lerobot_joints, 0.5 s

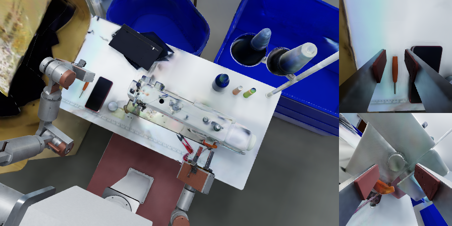R joints 91 -66 -143 -113 -72 56 40, 372 -243 125, 100 1 0, 1 -71 71, 57. L joints -103 -93 101 -116 4 115 -9, 481 421 64, 24 0 -97, 0 -100 0, 29. Camera 339 -88 1141, 12 6 -99, 42 -91 0
{"right_j1.pos": 90.7, "right_j2.pos": -66.3, "right_j3.pos": -143.0, "right_j4.pos": -113.2, "right_j5.pos": -72.3, "right_j6.pos": 56.0, "right_j7.pos": 40.0, "right_grip.pos": 67, "left_j1.pos": -103.3, "left_j2.pos": -93.4, "left_j3.pos": 100.8, "left_j4.pos": -115.6, "left_j5.pos": 3.5, "left_j6.pos": 115.4, "left_j7.pos": -9.2, "left_grip.pos": 35}

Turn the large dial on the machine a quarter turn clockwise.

{"right_j1.pos": 93.5, "right_j2.pos": -67.7, "right_j3.pos": -139.7, "right_j4.pos": -110.3, "right_j5.pos": -69.5, "right_j6.pos": 52.5, "right_j7.pos": 39.2, "right_grip.pos": 66, "left_j1.pos": -103.3, "left_j2.pos": -93.4, "left_j3.pos": 100.8, "left_j4.pos": -115.6, "left_j5.pos": 3.5, "left_j6.pos": 115.4, "left_j7.pos": -9.2, "left_grip.pos": 36}
